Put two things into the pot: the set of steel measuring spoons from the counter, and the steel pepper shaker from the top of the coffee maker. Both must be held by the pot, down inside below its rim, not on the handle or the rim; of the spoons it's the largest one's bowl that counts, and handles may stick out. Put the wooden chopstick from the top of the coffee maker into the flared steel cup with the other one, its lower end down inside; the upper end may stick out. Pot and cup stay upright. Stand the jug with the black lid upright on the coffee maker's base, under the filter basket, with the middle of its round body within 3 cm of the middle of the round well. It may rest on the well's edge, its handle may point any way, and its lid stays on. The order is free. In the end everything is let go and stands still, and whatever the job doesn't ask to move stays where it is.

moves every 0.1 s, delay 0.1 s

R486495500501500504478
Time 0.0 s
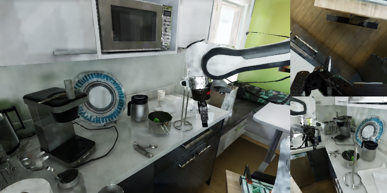C521 R567584386522597494473500404087e649511320

R473490500502500507478
R451482500504501513480
R434475499506501518491
R422470498507502521500
R416468498507502522500
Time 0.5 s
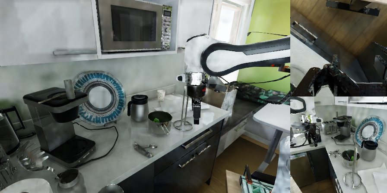C521 R555580387509600499473501404065e648510321

R414467498506502522500
R413468499506502522500
R412468500506502522500
R412468500506503523500
R412467500506502523500
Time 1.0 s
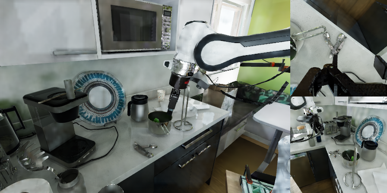C521 R524568387480597509471503404065e644509323

R412467499506502523500
R412467499506502523500
R412467499506502523500
R411467499505502523500
R411466499505502523500
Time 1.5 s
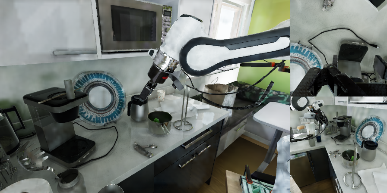C521 R493556387452586519468503405065e634508327

R411466500505501523500
R411466501506501523500
R411466502507501523500
R410465502508502523500
R415467502507502521500
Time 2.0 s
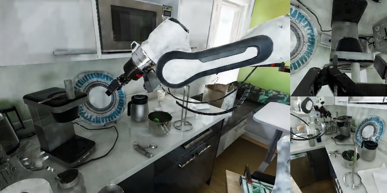C521 R462544386430566526466501406065e618508332

R421469503506501520500
R434473505505501517500
R446476506504501514500
R464482505503501509500
R478486504502500506500
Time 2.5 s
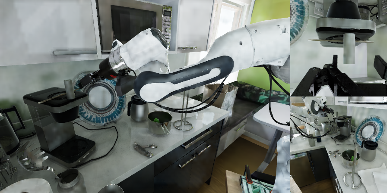C521 R438537386418548531465501406065e602512338

R488489503501500504500
R494490501
R496492501
R497493500
R497496501
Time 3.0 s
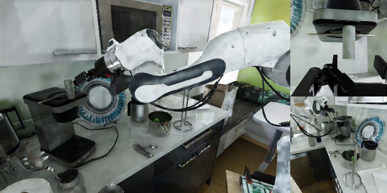C521 R435534387417545532464500407065e598513340

R498498501
hold
hold
hold
hold
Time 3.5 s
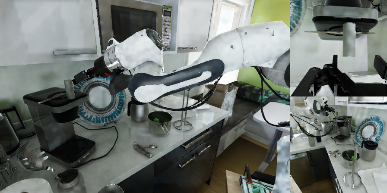C521 R434534387416544532465500407065e597514340

hold
R492506503
R483512508
R475517512
R469520514
R467519514
R467516514
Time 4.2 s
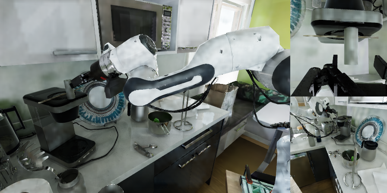C521 R429539390416545532464500407065e592516343

R469512512
R472509511
R474507510
R476507510
R483504508
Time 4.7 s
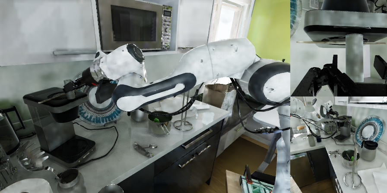C521 R419545393416544532465499407065e583523346

R489501506
R495499504
R498497503
R500498503
R501499503
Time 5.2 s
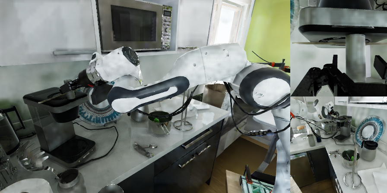C521 R415545394416543531465499406065e579526348

R501500503
R501501502
R501502501
R501502501
hold
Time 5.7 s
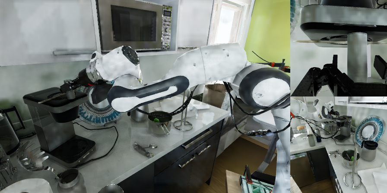C521 R415545395416544532465500406065e579526348

hold
hold
hold
R500500499499500500460
R500499499499500500460
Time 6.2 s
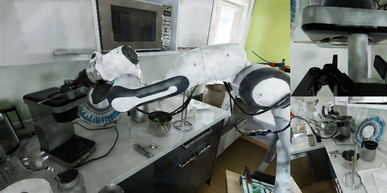C521 R415545395416544532464501407064e579526348

R500500499499500500460
R500500499500500500460
R500500499500500500460
R500500499500500500467
R500500499500500500468
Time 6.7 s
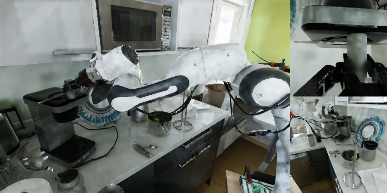C521 R415545395416544532464500407032e579526348

R500500499500500500468
R509488498499501499490
R518476498498502498490
R533475506495508492490
R547478513492513487490
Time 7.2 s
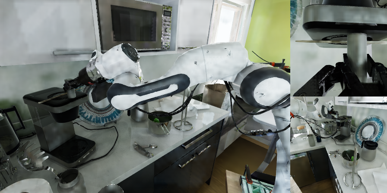C521 R417544396418546533463499407032e580525347

R556486520489518483490
R560493524487520481490
R562500529486522481490
R561504532486523481490
R564513537487523482490
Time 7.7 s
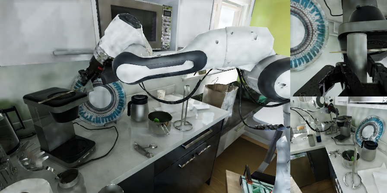C521 R436541403440569540444499417032e587519345

R567519541487523482490
R569527545488522483490
R571531547489521484490
R572535548490520486490
R572538547490519487490
